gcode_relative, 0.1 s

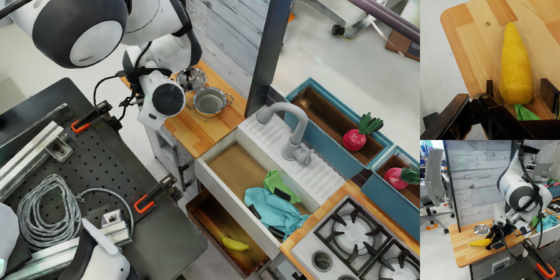R 518 196 15, 22 60 -77, 94 -35 0, 58. Camera 248 -392 881, 30 37 -88, 78 -63 0

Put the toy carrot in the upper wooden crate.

G91 G1 X0.0 Y-0.5 Z-0.2 A0.0 B0.0 C0.0 S58.1
